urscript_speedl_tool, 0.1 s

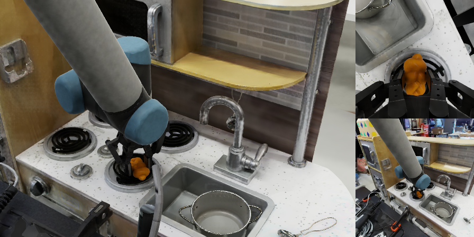R -91 653 776, 0 100 0, -90 0 -44, 36. Camera 693, 0 56 83, 100 0 0

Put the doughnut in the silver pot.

speedl(in_tool([0.009, -0.003, -0.032, 0.00, 0.00, 0.00]), a=5)
rq_move(255)
